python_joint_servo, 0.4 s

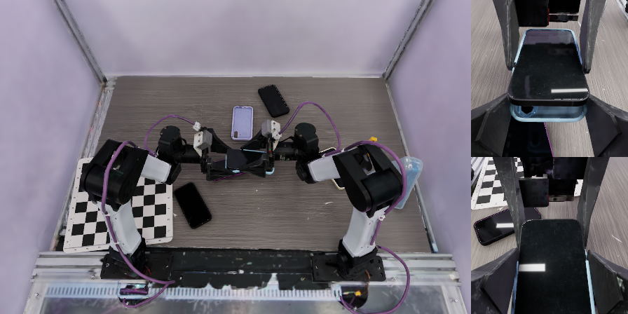R joints 24 105 41 58 -65 -4, 298 -8 128, 2 100 -4, 100 -3 -5, 75. L joints -19 108 39 61 70 5, 298 32 108, 0 -100 -5, -100 0 6, 75. Camera -175 -8 956, 50 3 -87, 1 -100 -2
right.servo_j([0.410, 1.833, 0.709, 1.004, -1.132, -0.070])
right.gripper.move(0.075)
left.servo_j([-0.336, 1.888, 0.674, 1.058, 1.227, 0.091])
left.gripper.move(0.075)

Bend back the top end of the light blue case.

right.servo_j([0.414, 1.859, 0.682, 1.229, -1.140, 0.056])
right.gripper.move(0.035)
left.servo_j([-0.329, 1.911, 0.645, 1.227, 1.242, 0.027])
left.gripper.move(0.034)
